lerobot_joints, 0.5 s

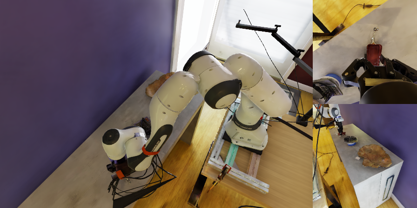R joints 47 46 -2 -100 2 146 81, 458 470 38, 0 0 -100, 58 81 0, 51. Camera 135 698 1032, 30 -54 -79, -88 -48 0
{"j1.pos": 47.2, "j2.pos": 45.9, "j3.pos": -1.7, "j4.pos": -99.9, "j5.pos": 1.8, "j6.pos": 146.1, "j7.pos": 81.1, "grip.pos": 59}

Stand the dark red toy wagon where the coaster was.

{"j1.pos": 47.1, "j2.pos": 46.6, "j3.pos": -1.6, "j4.pos": -99.2, "j5.pos": 1.4, "j6.pos": 146.0, "j7.pos": 81.4, "grip.pos": 13}
